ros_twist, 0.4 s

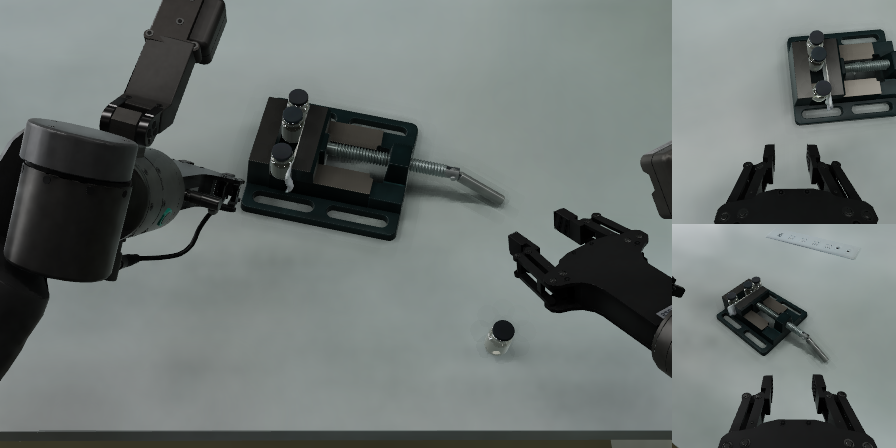R 499 -182 143, 76 44 -47, 49 -87 -2, 37. L 572 87 106, 58 -18 -79, -31 -95 -1, 30. Camera 155 8 735, 51 -4 -86, -1 -100 4

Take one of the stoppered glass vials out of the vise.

right_twist: {linear: {x: 0.025, y: 0.117, z: -0.062}, angular: {x: 0.03, y: -0.08, z: 0.19}}
right_gripper: {position: 0.036}
left_twist: {linear: {x: 0.068, y: -0.090, z: -0.004}, angular: {x: 0.06, y: 0.22, z: -0.13}}
left_gripper: {position: 0.029}
